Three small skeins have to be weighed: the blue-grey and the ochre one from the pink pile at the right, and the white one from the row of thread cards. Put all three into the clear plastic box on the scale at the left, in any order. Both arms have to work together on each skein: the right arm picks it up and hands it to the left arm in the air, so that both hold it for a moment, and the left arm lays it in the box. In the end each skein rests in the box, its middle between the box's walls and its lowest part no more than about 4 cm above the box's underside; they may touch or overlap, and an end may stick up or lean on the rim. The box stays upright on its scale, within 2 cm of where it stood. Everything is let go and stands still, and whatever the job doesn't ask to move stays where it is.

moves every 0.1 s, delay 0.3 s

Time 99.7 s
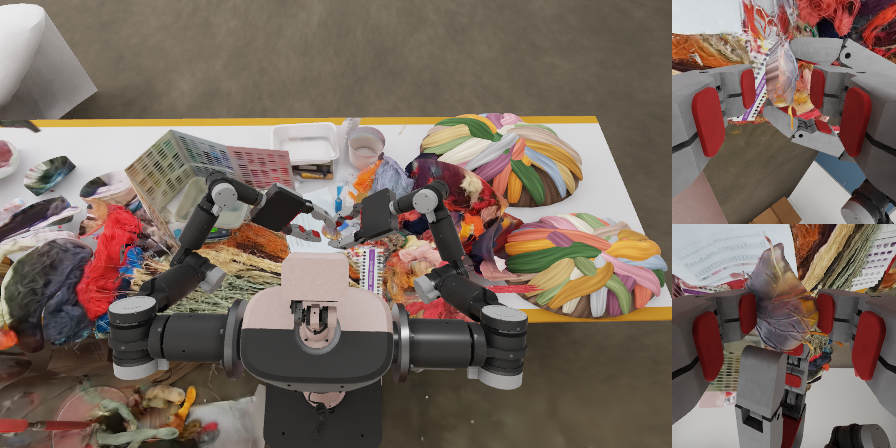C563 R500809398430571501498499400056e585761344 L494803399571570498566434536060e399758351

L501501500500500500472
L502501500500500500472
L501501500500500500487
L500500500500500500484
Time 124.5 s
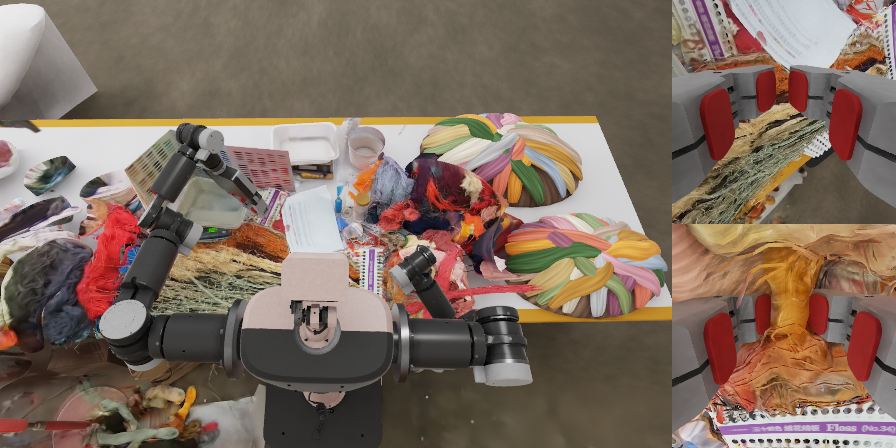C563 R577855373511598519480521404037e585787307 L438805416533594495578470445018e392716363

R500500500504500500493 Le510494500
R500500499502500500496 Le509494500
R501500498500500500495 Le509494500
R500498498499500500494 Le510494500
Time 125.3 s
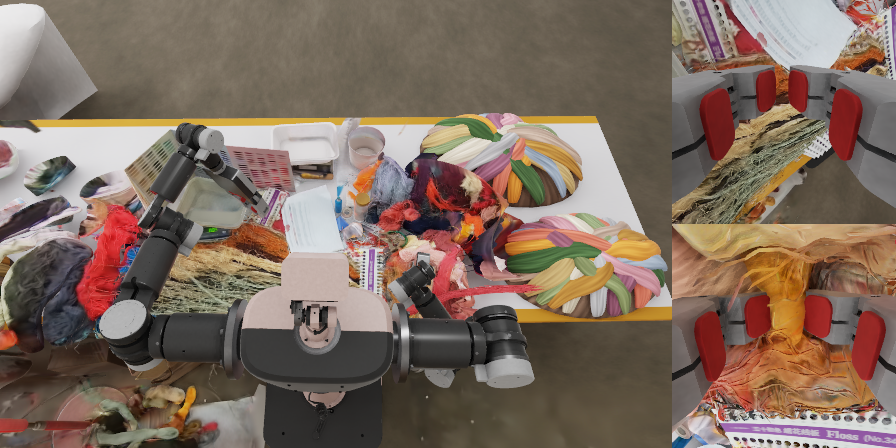C563 R577855373512596526480528406010e586788300 L438805417533594496578470445018e392716363

Le509494500
Le509494500
Le509494500
Le509493500
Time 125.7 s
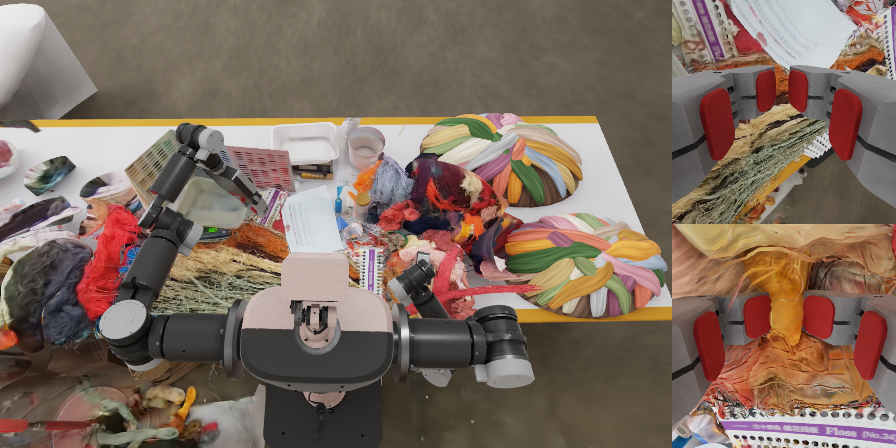C563 R577855372512596525480527406014e584788300 L438805417533594496578470445018e392716363

R500497500 Le507492500
R499495500498500500500 Le507493500
R498493501 Le508495500
R496490502498500501500 Le509495500
R493487500497500501500 Le508494500
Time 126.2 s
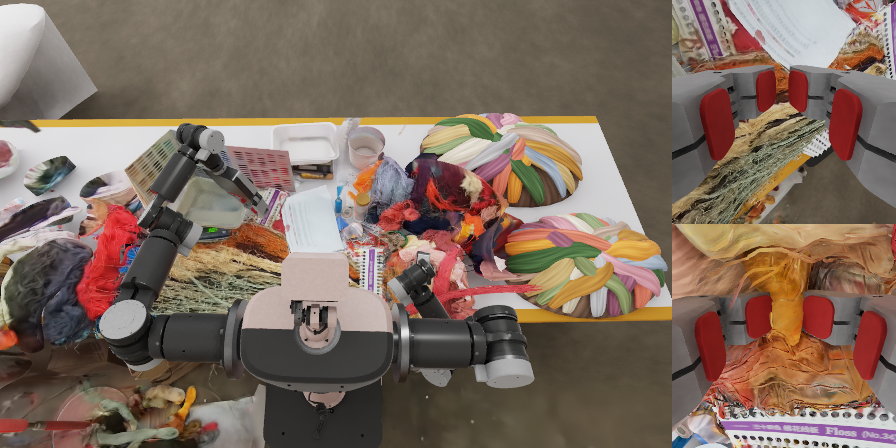C563 R577854372512596524480526406013e583788301 L438805416533594495578470445018e392715363

R491483500496500501500 Le508494500
R488478502495500501500 Le509495500
R486474503494500501500 Le509495500
R485471506492500502500 Le509495500
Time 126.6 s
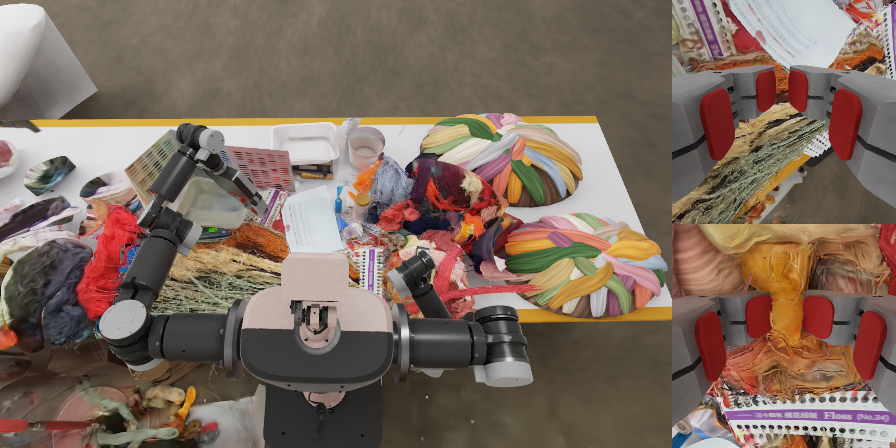C563 R576850372512597520480522405013e580786307 L438805416533594495578470445018e392715363

R486469510492500503500 Le509495500
R491481508496500502500e497483527 Le509495500
R497494504e504495510 Le509496500
Le509496500
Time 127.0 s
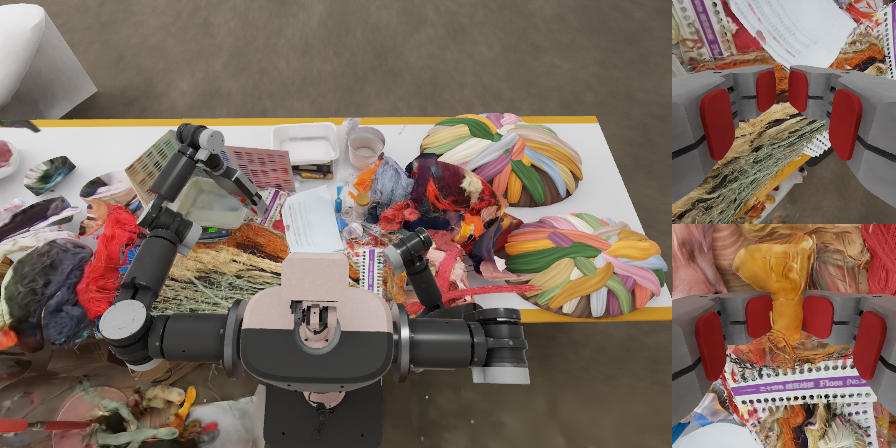C563 R570837374509599508480510403013e573779321 L438805416533594495578470445018e392715363

Le509495500
Le509495500
Le509495500
Le509495500
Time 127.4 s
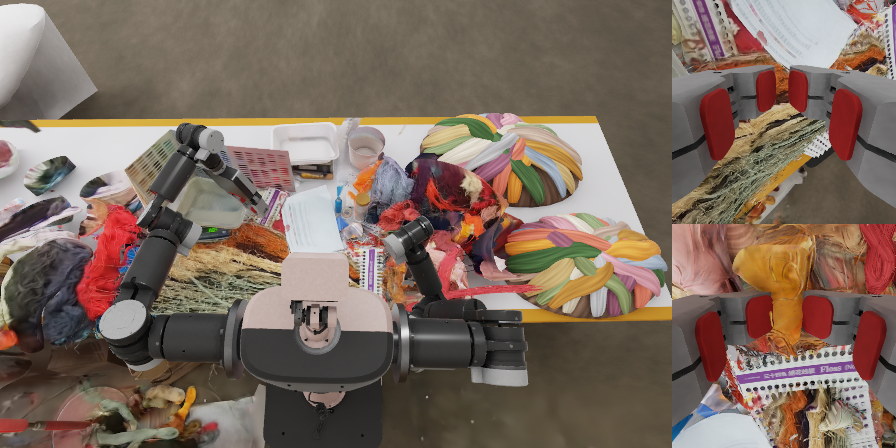C563 R569836375508599507479509403013e572775326 L438805416533594495578470445018e392715363

R498497500501498501500 L505498498498498499506e504496500
R496494501502495502500 L510496495497496497506e500502500
R495493502502493502500 L513494495498496496500
R496492501502493502500 L512495495498496496500
R496493501502494502500e510501504 L510496495498496496500
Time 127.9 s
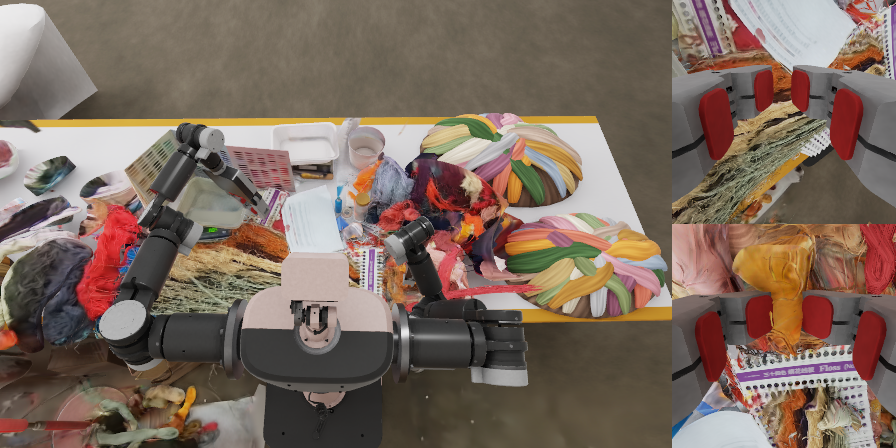C563 R568834375506599509482510402013e573776326 L441804416535593494579467448024e392715363

R496494502502494502500e512501504 L511495495498496496508
R497493502502493502500 L511495495498496496508
R496493502502493502500 L511495495497496496500
R495493502503493502500 L511495494497495496500
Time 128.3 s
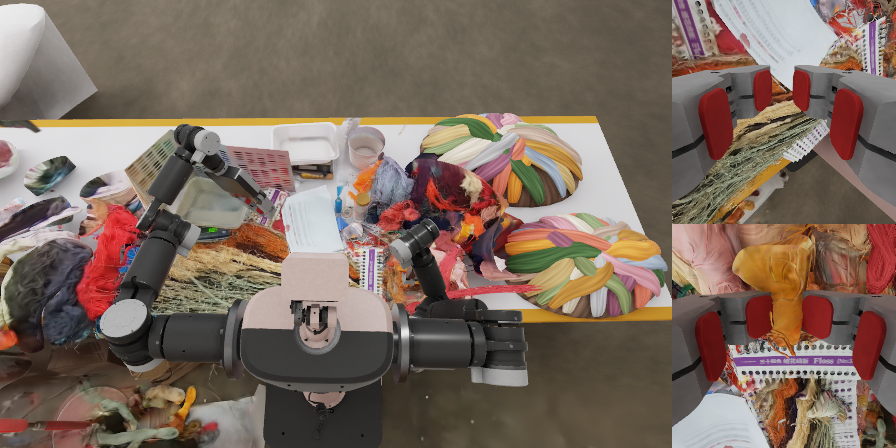C563 R566832375503599512491512401013e574776327 L445802414540591494580462453026e389719363

R496494501503494502500 L511495495498495497500e497515498
R495495501502494502500 L510496495498496497508e499515498
R494495502502494502500 L513495495498496496508
R493495502502494502500 L513495494498496496500
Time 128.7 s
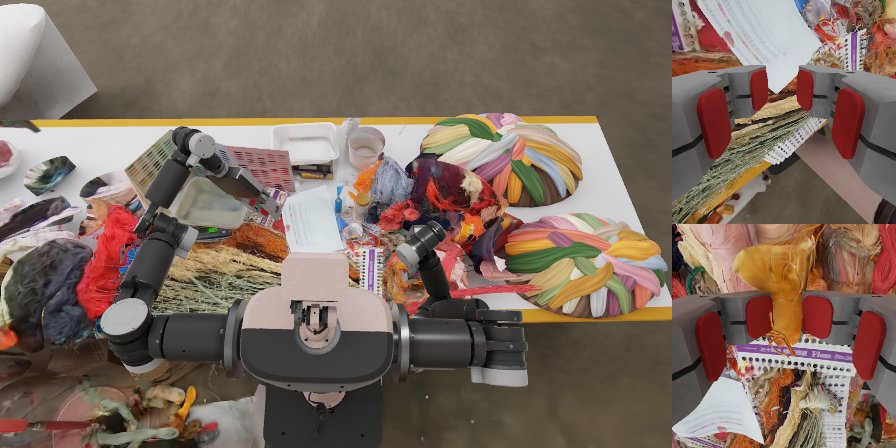C563 R565829377499599516500516401013e576776327 L449799412545589494581456461032e386723363

R493495501502493502500 L512495494497496496500
R493495501502493502500 L510495495497496496500
R492495502502494502500 L511495495498496496507
R490496502502494503500 L511496494498496496508
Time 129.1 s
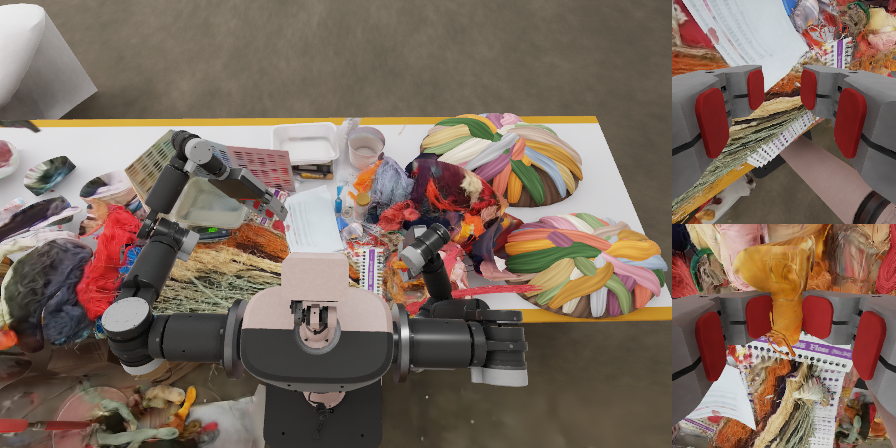C563 R562827377493598519510519402013e577776327 L455797409551586493580450468040e385729362

R489496502502493503500 L512495494498495496500
R490496501502493502500 L512495494497495496500
R490496501502494502500 L511496494497496496500
R489496502502494502500 L511495495498496497507e503513497
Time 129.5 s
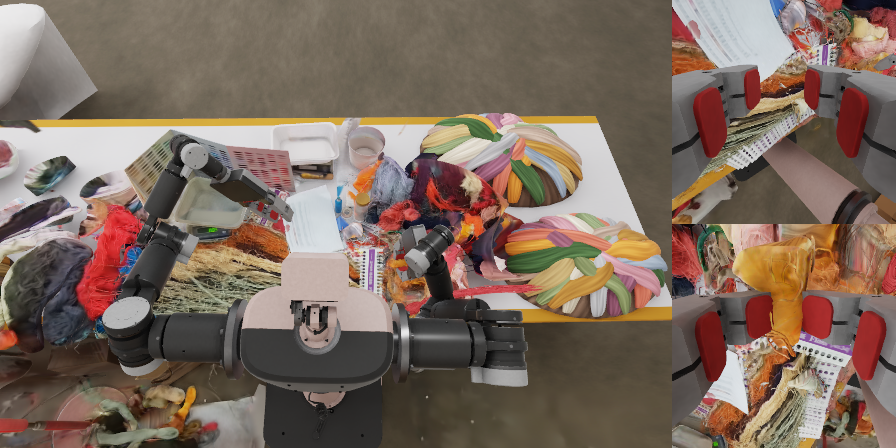C563 R558825378488597521519523405013e578776328 L460795407557582495579444476048e384734361

R487497502503494502500 L511495494498496497507e504515496
R486497502503493502500 L513495494498496496500
R487497502502493502500 L512495494498496496500
R488497502502494502500 L511496494498496496500
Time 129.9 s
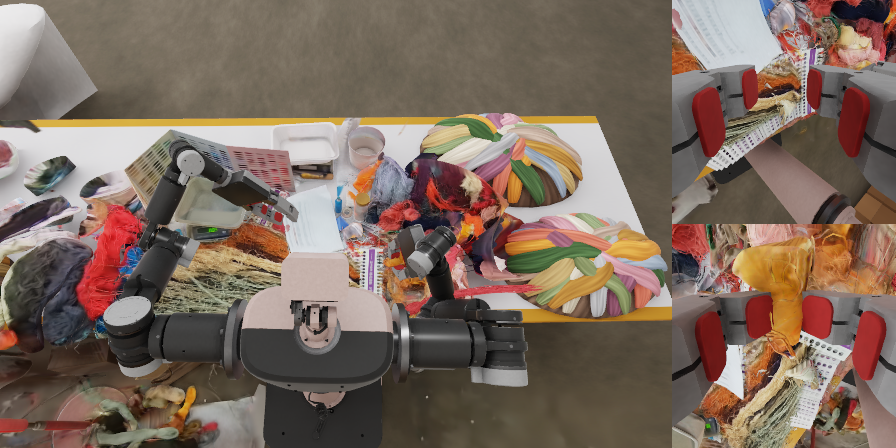C563 R554823378484596522526526407013e578776328 L464793405561579495578440482054e383738360

R488497501502494502500 L511496495497496496508
R488497501502493502500 L512495494497496496508
R488497502502493502500 L512494494498495496500
R488497502502494503500 L512495494498495496500
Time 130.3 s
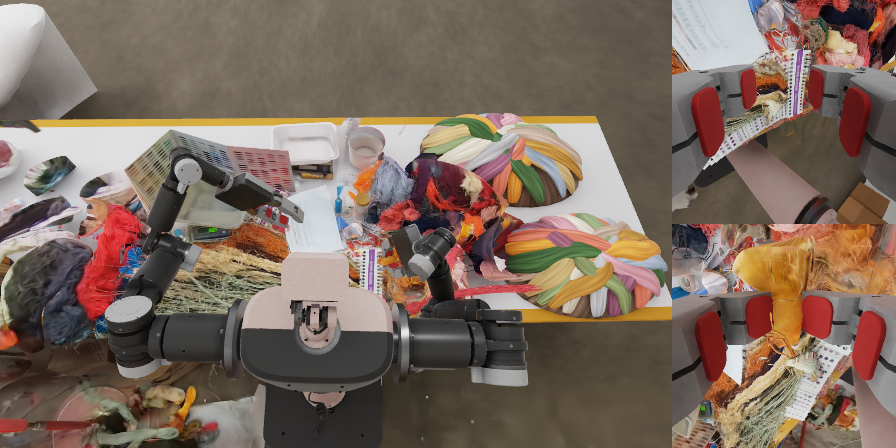C563 R548822380478595524535531412013e578777327 L468791402565576496575435490060e384744357

R489498502502494502500 L511496494498496496500
R487498501502494502500 L506498496
R486497501502493503500 L502500499
R486497501502493503500
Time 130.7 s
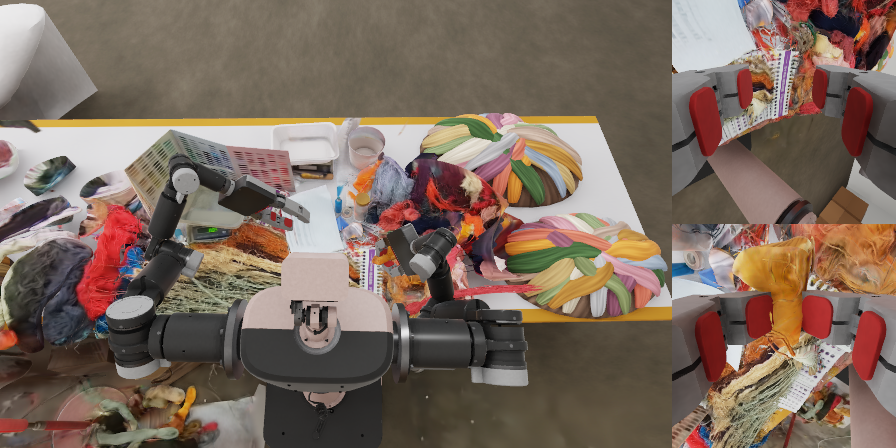C563 R543821380474593525543534416013e578777327 L473789400570572498572430497064e384748356

R487497502502493502500
R490498502502495501500
R490498502502495502500
R488497501502493503500
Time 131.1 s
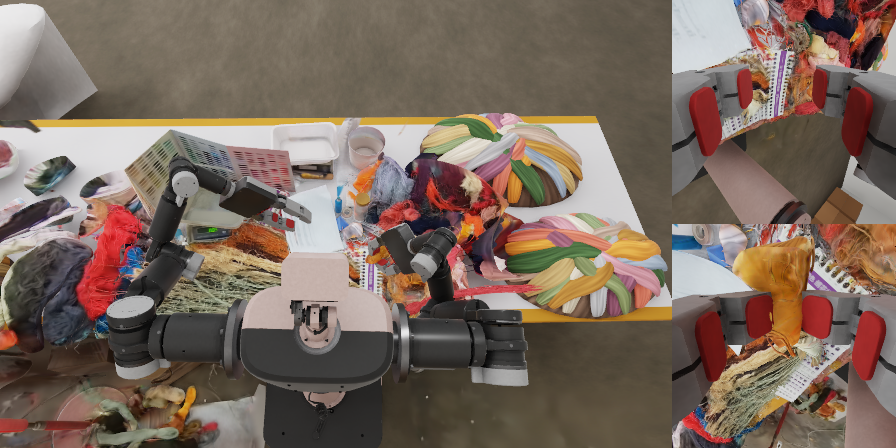C563 R536819381467591525551539423013e578777326 L474788399570571498571429498064e384750355

R488497502502493502500
R487497502503493502500
R490498501502494502500
R490498501502494502500
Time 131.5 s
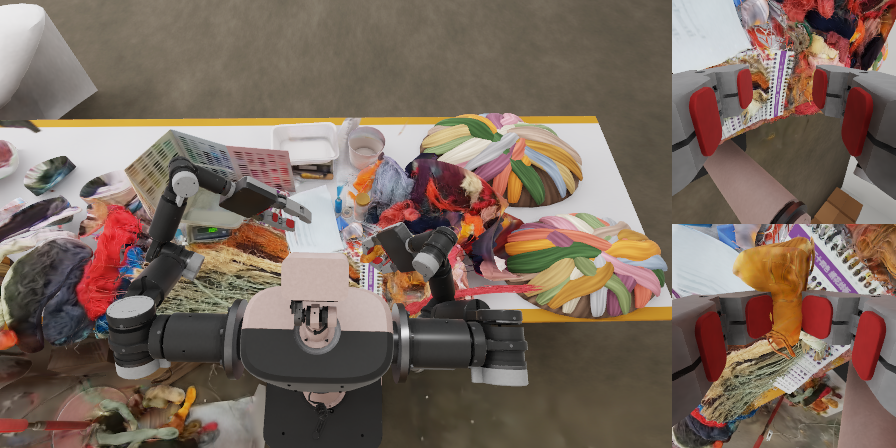C563 R531818382462589524556543429013e579777326 L474788399571571499571429498064e384750355

R488498502502494502500
R487498502502493502500
R487497502502493502500
R490498502502495502500
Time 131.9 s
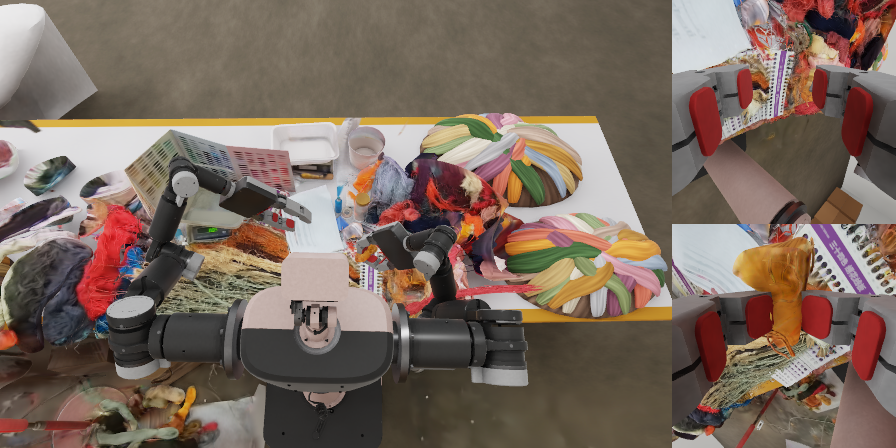C563 R526817383457587523561548437013e580777327 L474788399571571499571429498064e384750355

R490498502502495502500
R488497502502493502500
R487497502502493502500
R487497502502493502500
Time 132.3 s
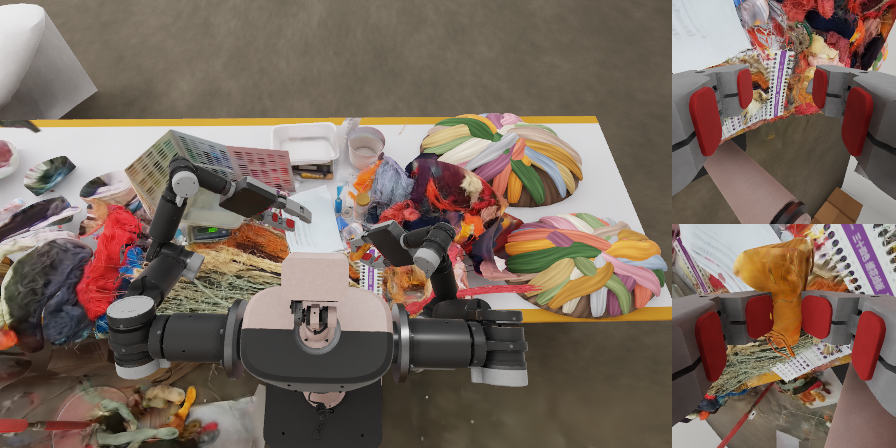C563 R522816384452585522565551443013e580777327 L474788399571571499571429498064e384750355

R490498501502494502500
R490498502502495502500
R488498502502494502500
R487497502502493503500
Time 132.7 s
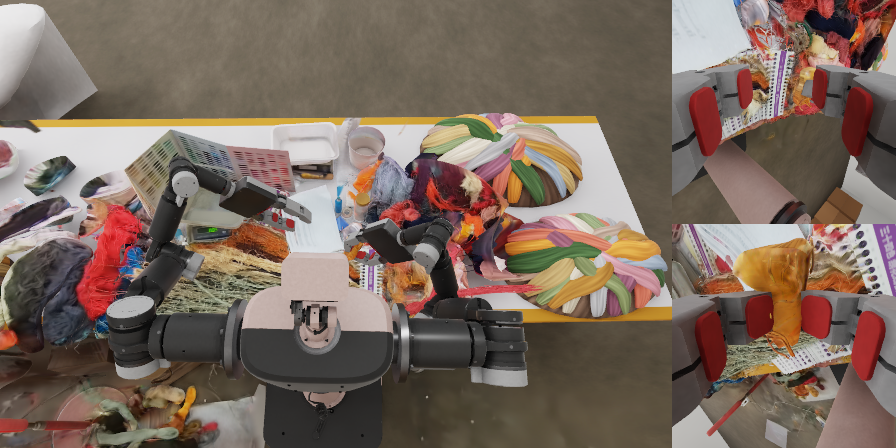C563 R516815384448583520569555452013e581776328 L474788399571571499571429498064e384750355

R487497502502493503500
R491498502502495502500
R490498502502494501500
R488497502502493502500
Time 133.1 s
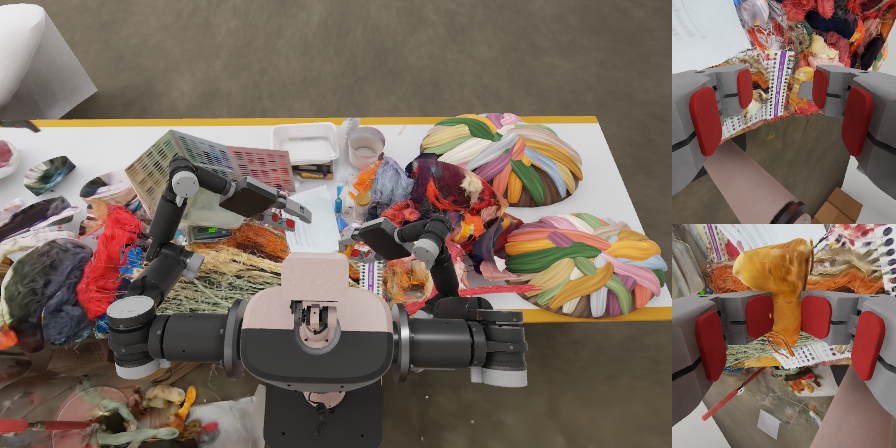C563 R510813385442580517571559462013e582775330 L474788399571571499571429498064e384750355

R487496502502493502500
R487497502502493502500
R490498502502495502500
R491498502502495502500
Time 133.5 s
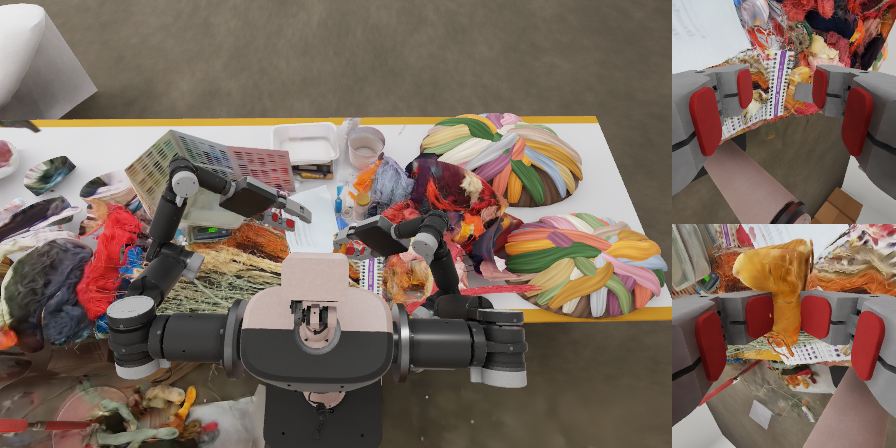C563 R506812386439578513573562471013e583774331 L474788399571571499571429498064e384750355

R489498501502494502500
R489498502502495502500
R490498502502495502500
R492498501501495501500e505495507
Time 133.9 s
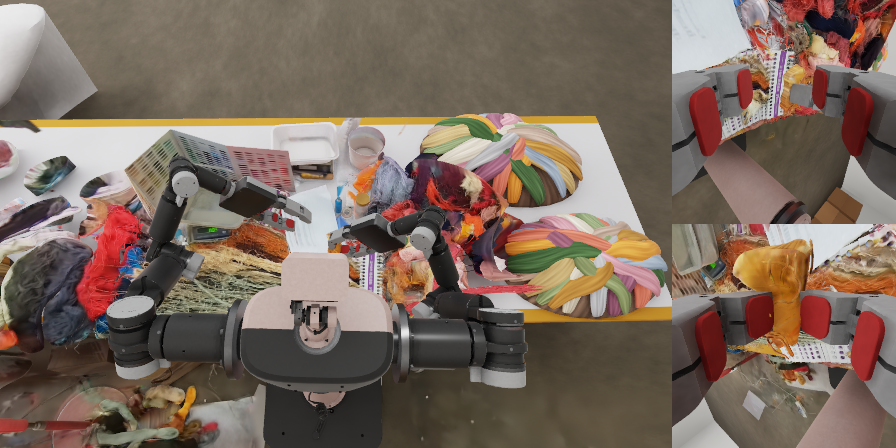C563 R501811387435576510573565479013e583773333 L474788399571571499571429498064e384750355

R493498501501496501500e505495507
R495499502501497501500
R495499501501497501500
R495499501
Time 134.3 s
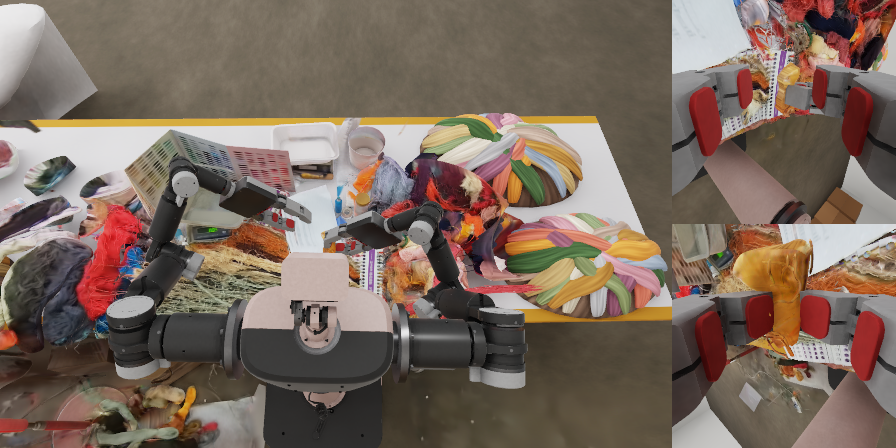C563 R498810387433574508573567485013e584771335 L474788399571571499571429498064e384750355

R495499501501498501500
R495499500501497501500
R495499500501497501500
R496499501
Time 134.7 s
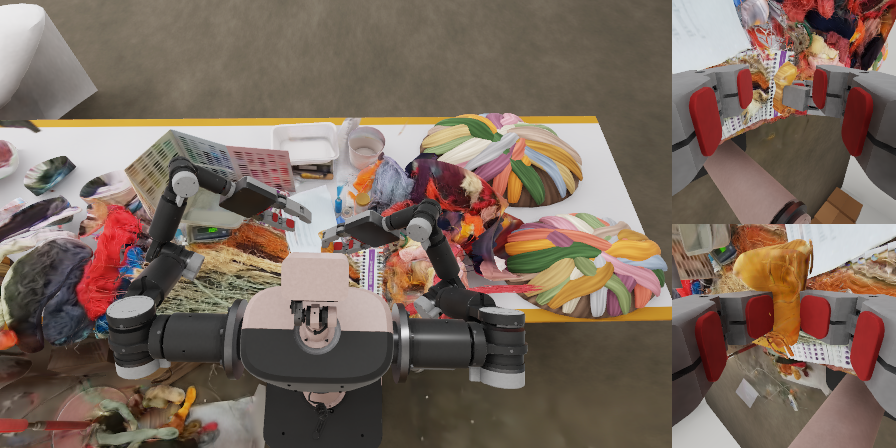C563 R496810388432573506573568489013e584770336 L474788399571571499571429498064e384750355

R497499501500498500500
R497499500
R497499501501499501500
R497499500
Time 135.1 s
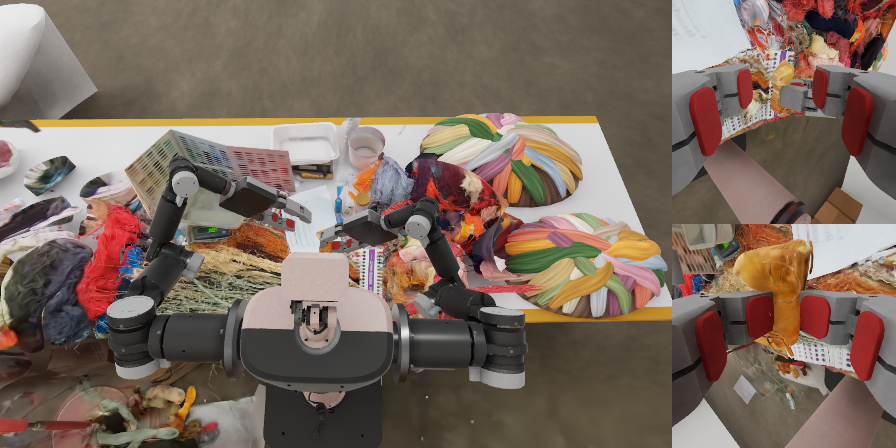C563 R494810388432573504572569493013e584769337 L474788399571571499571429498064e384750355

R498499500500499501500
R497499500500498500500e504497504
R498500501
R499500501501499500500
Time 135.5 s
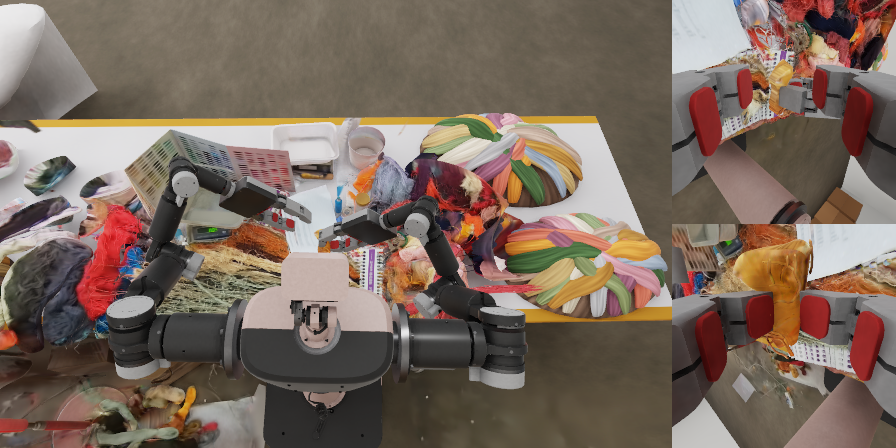C563 R493810388431572504572569494013e584768338 L474788399571571499571429498064e384750355

R498500500
R497500500500498501500
R497499500
R498499501
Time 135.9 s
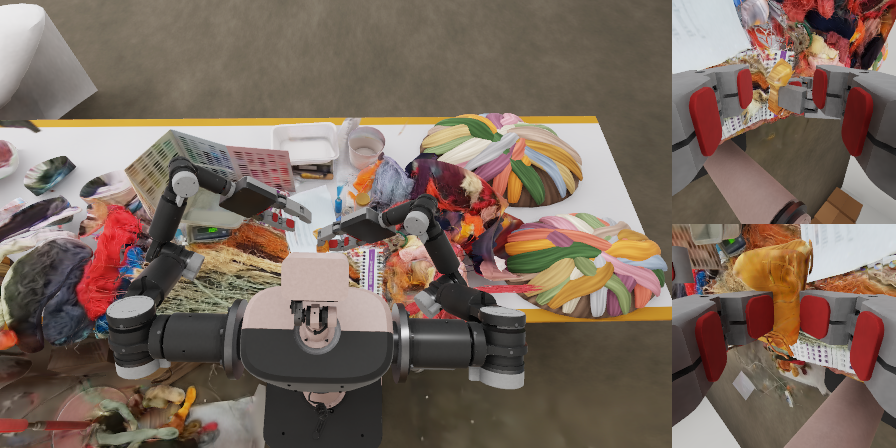C563 R492809389430571503571570496013e584767339 L474788399571571499571429498064e384750355

R498499501501499500500
R498500500
hold
hold
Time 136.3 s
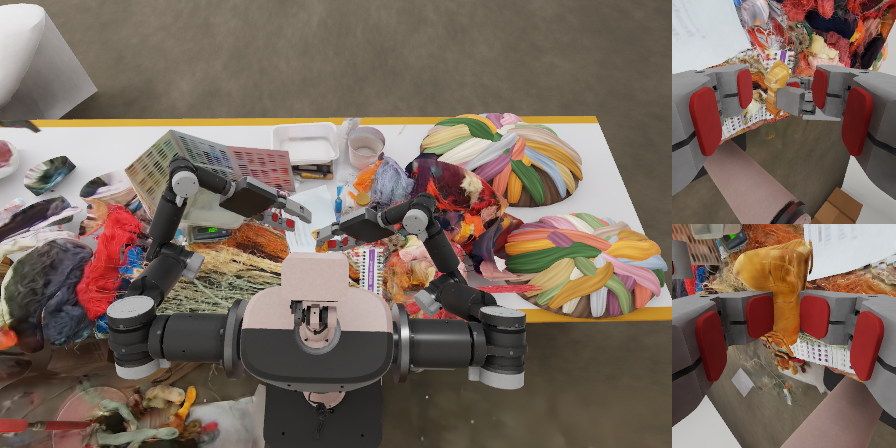C563 R491809389430571502571570498013e585767340 L474788399571571499571429498064e384750355

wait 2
L503505500
L506510500
L507512499
L508512500
L508512500
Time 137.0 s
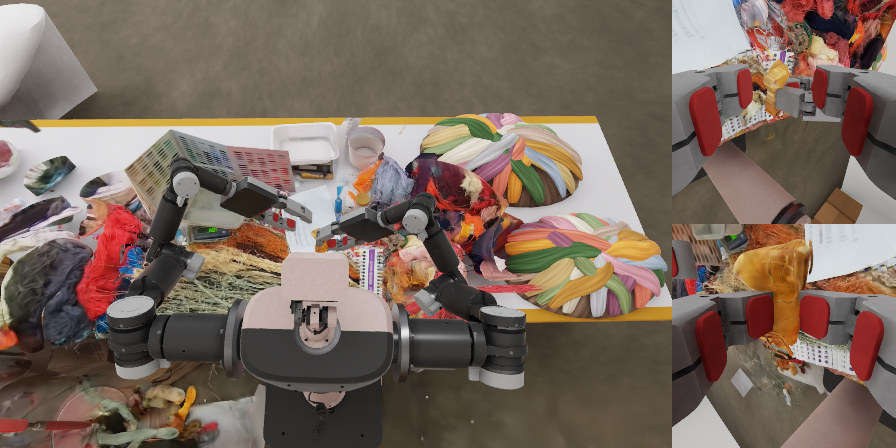C563 R491809389430571502571570498013e584767340 L475789399571571499571429498064e384751355

L505509499
L506508499
L509509500
L510511499
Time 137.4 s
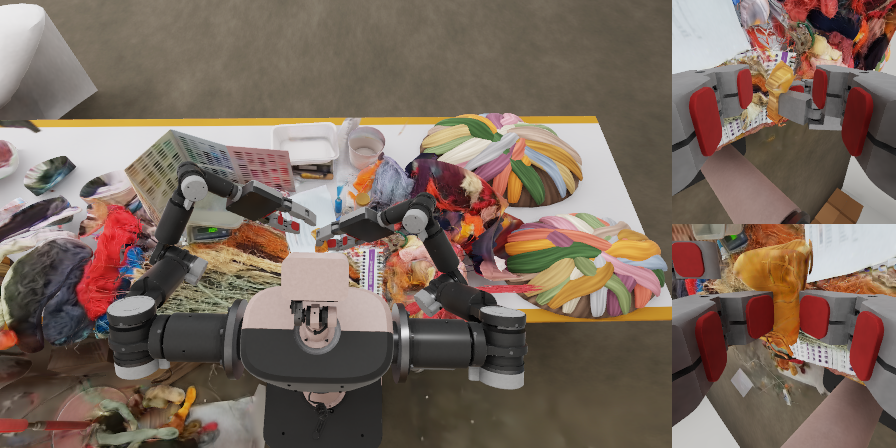C563 R491809389430571502571570498013e584767340 L478794399571571499571429498064e386753354

L509511499
L509510499
L509509500
L508509500
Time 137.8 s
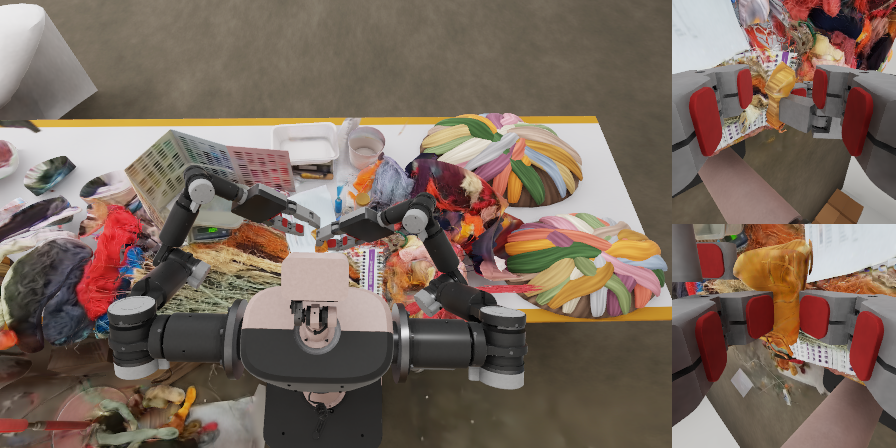C563 R491809389430571502571570498013e584767340 L482799399571571499571429498064e388755353

L505506499
L504505499
L505506500
L506506500
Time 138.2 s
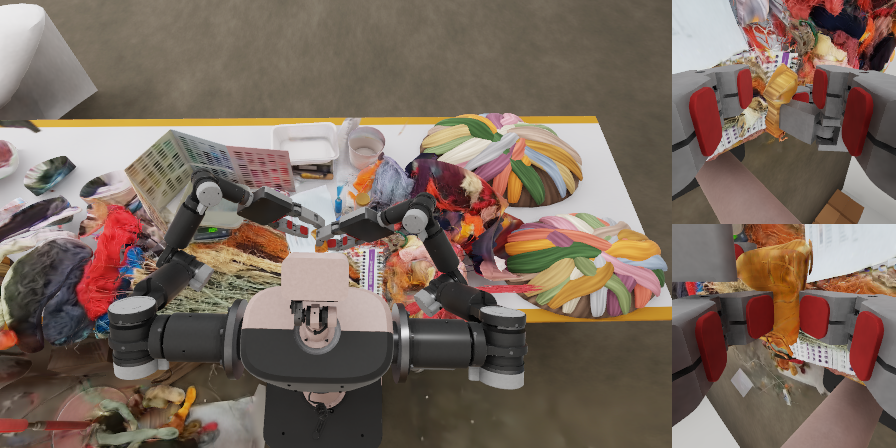C563 R491809389430571502571570498013e584767340 L485802399571571499571429498064e390757352

L505505500
L504504499
L504504499
L504504500
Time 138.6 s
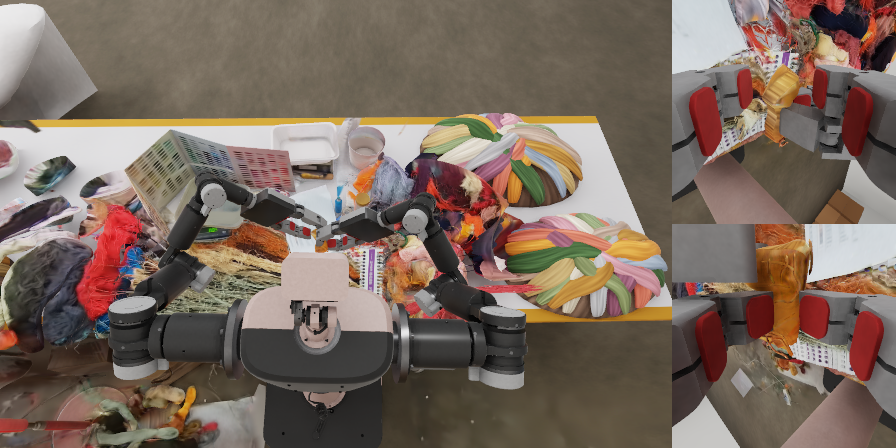C563 R491809389430571502571570498013e584767340 L487804399571571499571429498064e391758352

L504504500
L503503500
L502503499
L502503499
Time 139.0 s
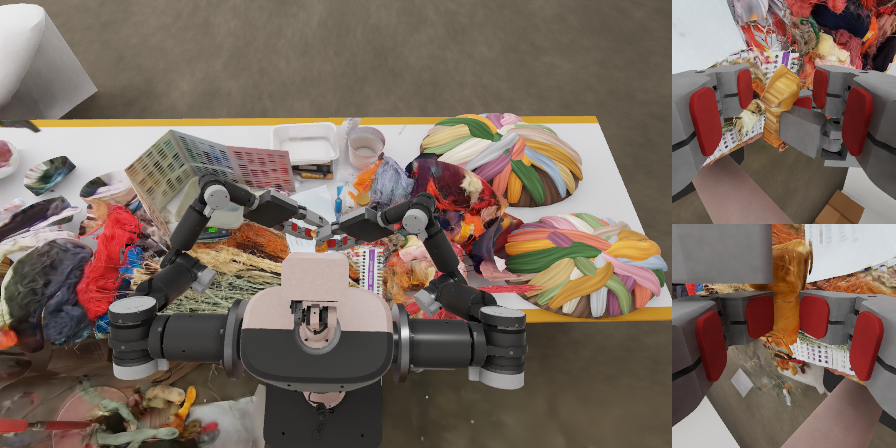C563 R491809389430571502571570498013e584767340 L488805399571571499571429498064e392758351

L502502500
L502502500
L502502500
L502502500
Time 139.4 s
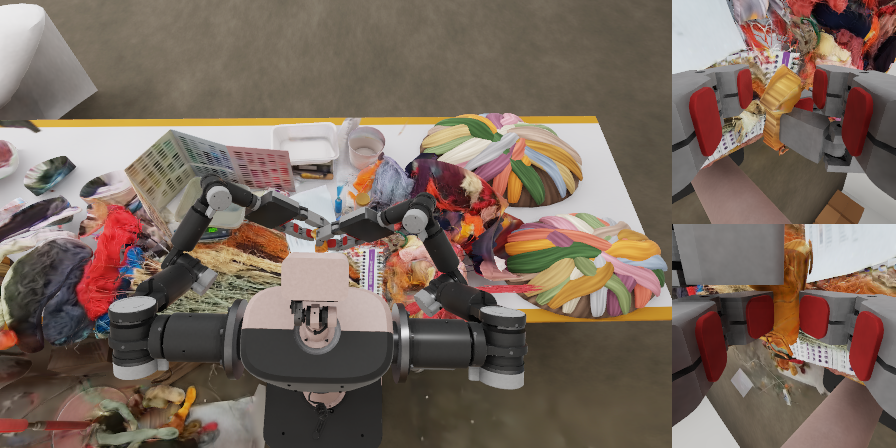C563 R491809389430571502571570498013e584767340 L489807399571571499571429498064e393759351

L502502500
L502502500
L502501500
L501502500
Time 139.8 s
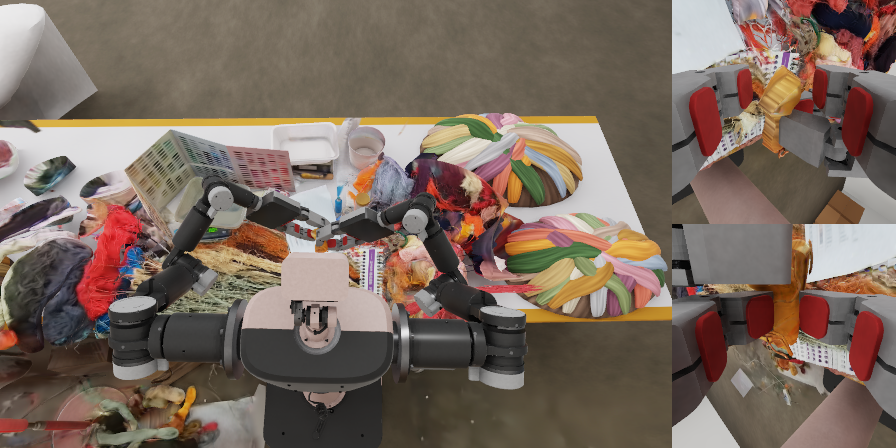C563 R491809389430571502571570498013e584767340 L490807399571571499571429498064e393759351

L501502500
L501502500
L502501499500501501467
L502501499500500501467
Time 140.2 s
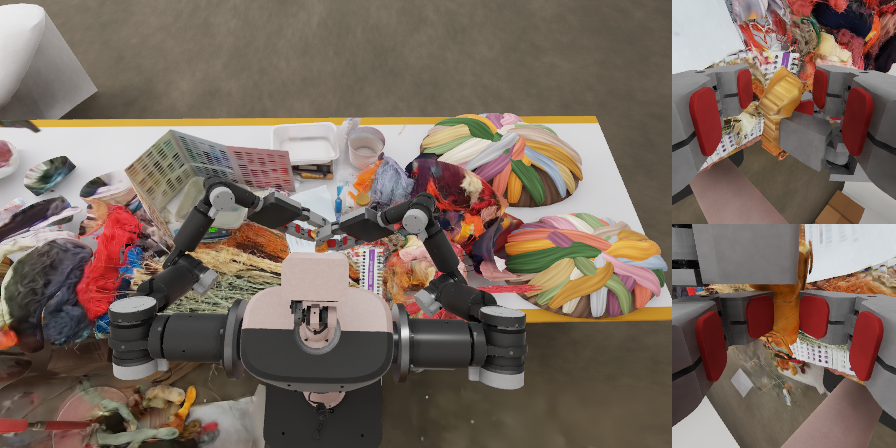C563 R491809389430571502571570498013e584767340 L491808399571571499571429498064e394759351

L501501500500500500482
L500501500500500500488
hold
L500500500499500500508
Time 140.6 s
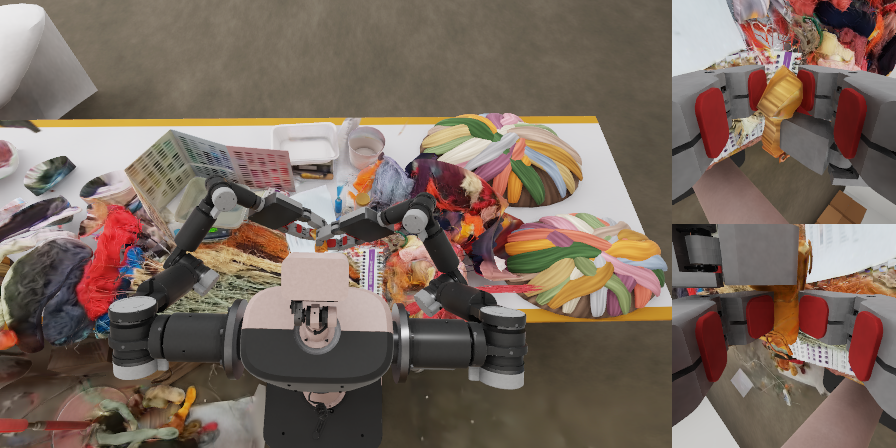C563 R490809389430571502571571499013e584767340 L491809399570571498571430497023e394759351

hold
hold
hold
hold
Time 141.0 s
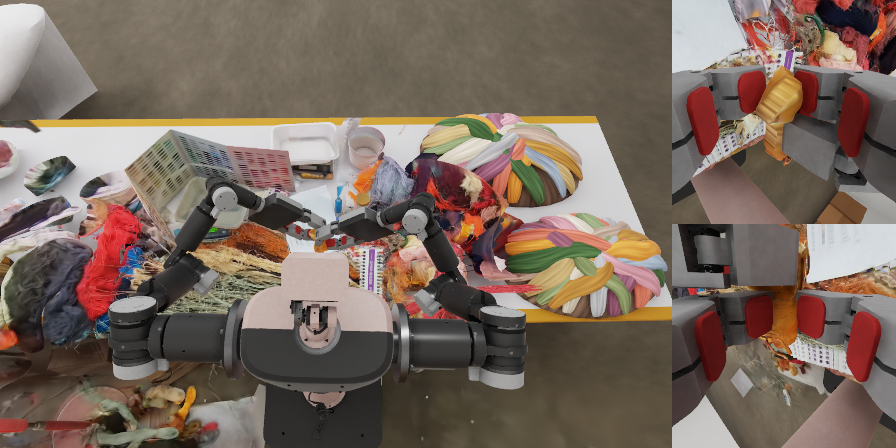C563 R490808389429571502571571499013e584766340 L491810399570572498572430498016e394759351

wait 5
R500500500500500500538
R500500500500500500538
R500500500500500500513
hold
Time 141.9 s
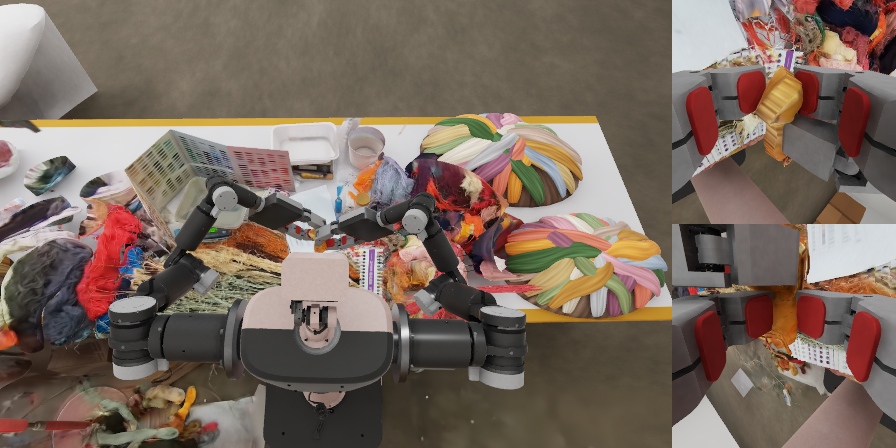C563 R490808389429571502571571499025e584766340 L491810399570572498572430498016e394758351

hold
hold
hold
hold
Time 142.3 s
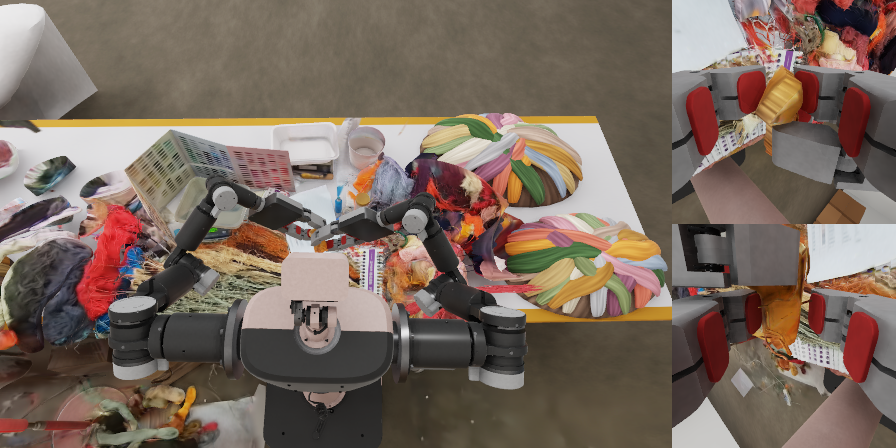C563 R490808389429571502571571499051e584766340 L491810399570572498572430498016e394758351

R514486500 L487489501
R527473500 L474478502
R521481504501500500508 L476485505502500502500
R510495505501500498508 L483495507503500503500
